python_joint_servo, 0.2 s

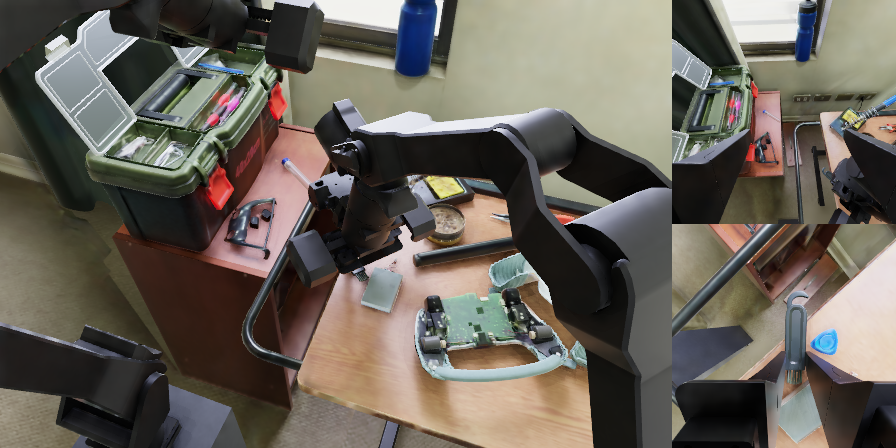R joints 46 120 84 -41 -1 -2, 300 90 13, 14 17 -97, 75 -66 -1, 15. L joints 0 70 74 -45 0 1, 349 228 283, 76 -1 -65, -2 -100 0, 86. Camera -108 -30 554, 64 23 -74, 34 -94 0
right.servo_j([0.811, 2.099, 1.469, -0.715, -0.011, -0.028])
right.gripper.move(0.015)
left.servo_j([-0.006, 1.214, 1.287, -0.785, 0.005, 0.013])
left.gripper.move(0.086)

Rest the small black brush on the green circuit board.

right.servo_j([0.809, 2.072, 1.487, -0.762, -0.011, -0.026])
right.gripper.move(0.009)
